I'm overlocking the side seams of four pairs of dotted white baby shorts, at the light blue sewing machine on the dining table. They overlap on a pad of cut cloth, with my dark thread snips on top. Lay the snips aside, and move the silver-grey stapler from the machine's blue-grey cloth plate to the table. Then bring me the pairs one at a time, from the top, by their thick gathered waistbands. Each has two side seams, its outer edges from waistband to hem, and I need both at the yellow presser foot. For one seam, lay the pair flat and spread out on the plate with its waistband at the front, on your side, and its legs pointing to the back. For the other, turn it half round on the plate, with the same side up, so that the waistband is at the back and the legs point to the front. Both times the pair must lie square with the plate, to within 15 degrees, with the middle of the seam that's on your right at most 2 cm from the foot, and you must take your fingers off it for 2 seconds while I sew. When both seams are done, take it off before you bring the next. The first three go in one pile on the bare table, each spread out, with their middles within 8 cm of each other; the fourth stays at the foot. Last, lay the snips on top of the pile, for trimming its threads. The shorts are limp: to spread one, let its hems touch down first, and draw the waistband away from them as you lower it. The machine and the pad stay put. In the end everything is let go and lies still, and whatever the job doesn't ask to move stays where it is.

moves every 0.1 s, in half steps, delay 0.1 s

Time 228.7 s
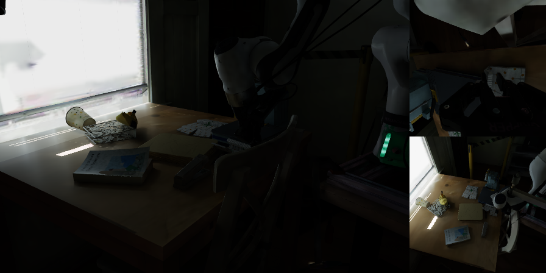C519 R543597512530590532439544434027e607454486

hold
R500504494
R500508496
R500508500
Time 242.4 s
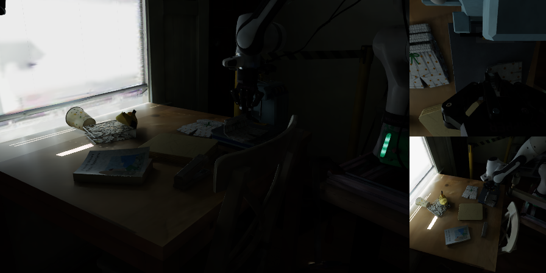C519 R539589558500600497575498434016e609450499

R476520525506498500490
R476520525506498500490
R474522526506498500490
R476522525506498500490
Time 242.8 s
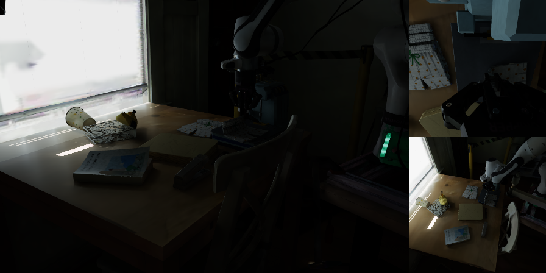C519 R538591559501600497575498434016e606452499

R479518522506500500490
R481516521506500500490
R482512518506498500490
R483510516
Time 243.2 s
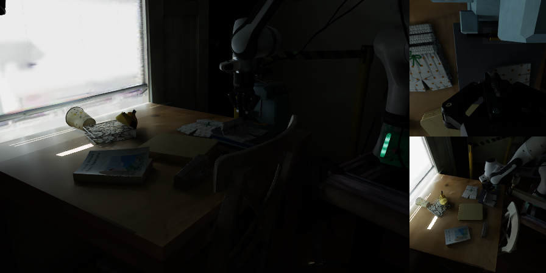C519 R537592560501600498575498434016e605454499

R485510515
R485510515
R486508514
R490508513
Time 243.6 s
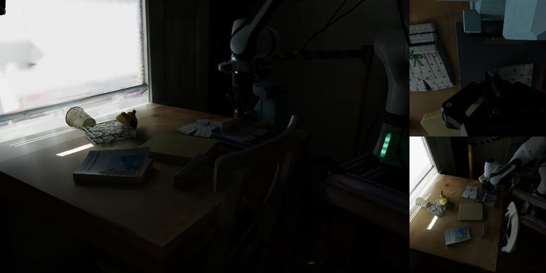C519 R536592561501600499575498434016e604454499

R494504507
hold
hold
hold
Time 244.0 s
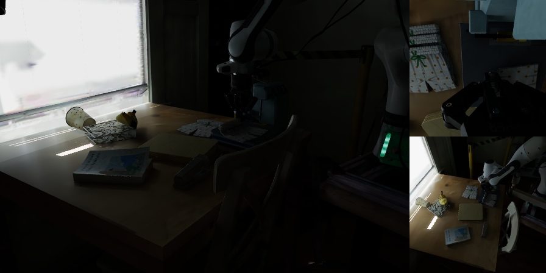C519 R535593563501600500576499435016e602456498

R501496497
R501496497
R501496497
R501496497
R501496497
R501496497
R501496497
R501496497
R501496497
R501498497
R503498497
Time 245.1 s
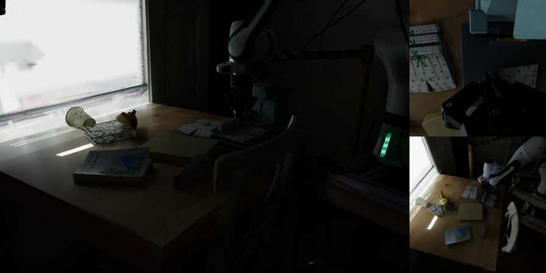C519 R534593563501600500576499435016e602456498

R504498498
R504500498
R506500498
R506502498
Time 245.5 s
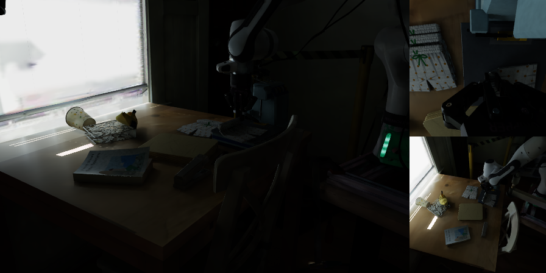C519 R534593562501600500576500435016e602455498

R504502498
hold
hold
R500500500500500500522
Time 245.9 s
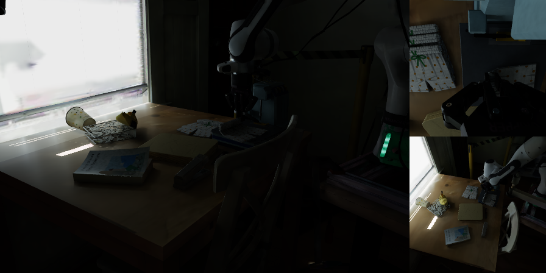C519 R535593562501600500575499434016e602455499

R500500500500500500522
R500498500500500500522
R500498500500500500513
R497480497
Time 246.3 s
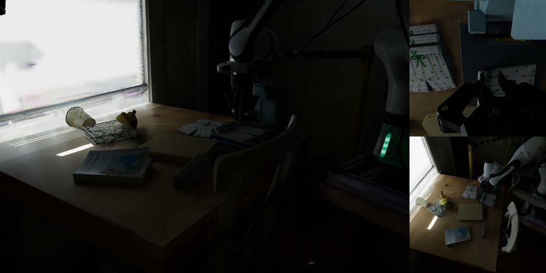C519 R535593562501600500575499434036e602455499

R494462496
R472458479
R453462461
R439476447
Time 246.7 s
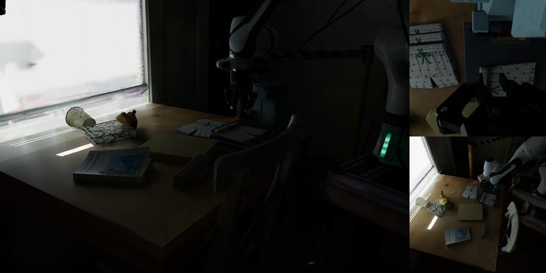C519 R533589562499600500576501435038e604454498

R438488450
R444498458501502493500
R455504469501502493500
R466508482503502492500
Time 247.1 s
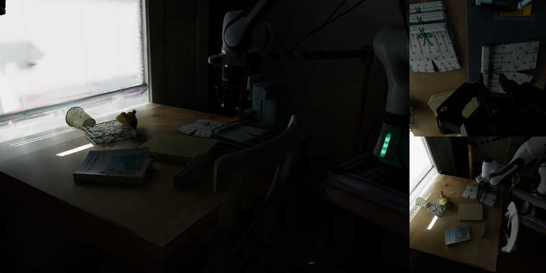C519 R524586554497600498576502435038e605453497

R471512488502502490500
R475514491504504490500
R477514492504504490500
R477514492505502491500
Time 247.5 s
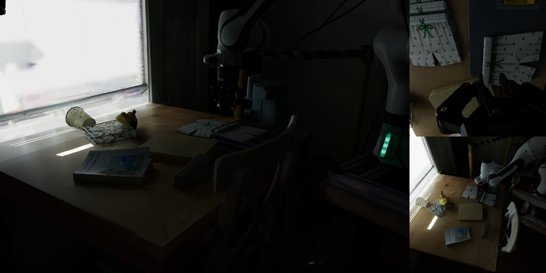C519 R520585551497600498576501435038e604454496

R479514491503502492500
R479514491503502492500
R482514492502502490500
R485514495502502490500
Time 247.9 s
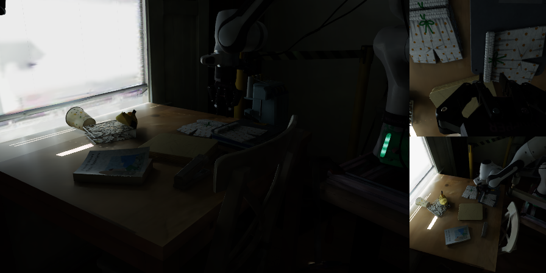C519 R518585550496600499576502435038e603455495

R488514498502502490500
R492516501503504492500
R494516500503504492500
R496516500503504492500
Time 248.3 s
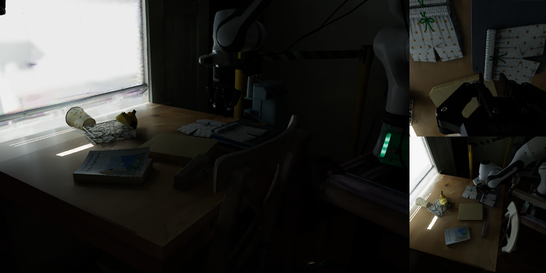C519 R517585549497600499576502435038e602456495

R496514500503502492500
R496514502503502492500
R497510503502500495500
R497506503
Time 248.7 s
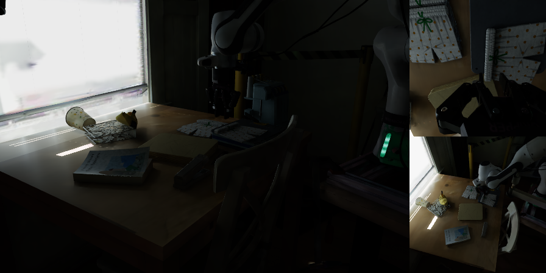C519 R516587549499600499575500434038e601457494

hold
hold
R503494501
R503494501
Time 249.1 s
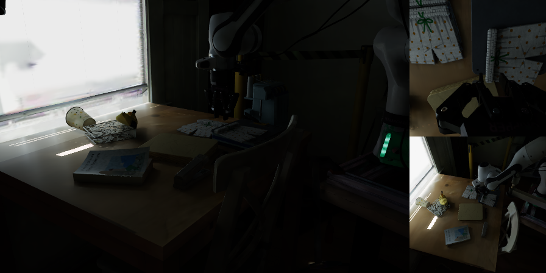C519 R516588549501600500575500434038e599458493

R502496499
R504496498
R503496497
R502496495
R502496495
R502496495
R502496495
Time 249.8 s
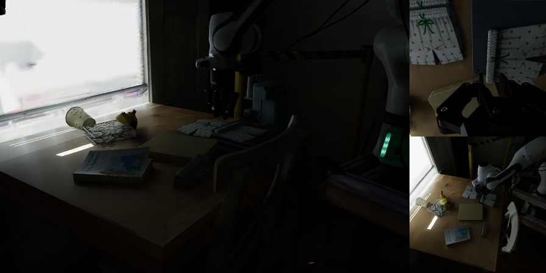C519 R516588550500600500575500434038e599458494

R503498497
R504500498
R504502498
R504502498
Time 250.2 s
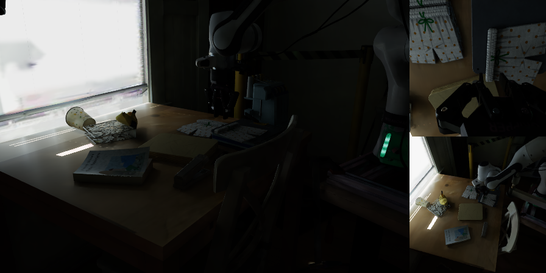C519 R516587549500600500575500434038e600458494

hold
hold
hold
hold
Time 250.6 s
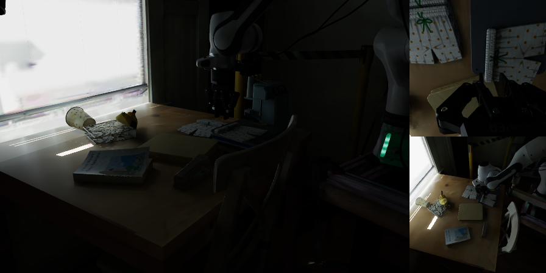C519 R516587549500600499575499434038e600458494

hold
R502516499
R503530497502502499500
R501532497
R498536501
R494538507
R491540510503504503500
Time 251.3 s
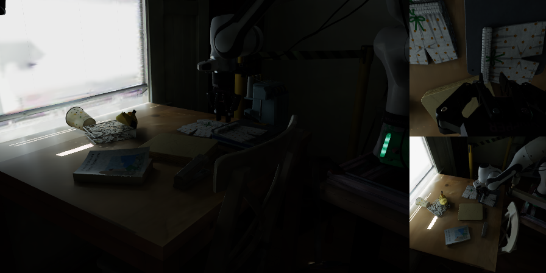C519 R518590547502600498576497435038e599458494

R489540511503504503500
R488538512503504503500
R488536512503502503500
R488536512504502505500
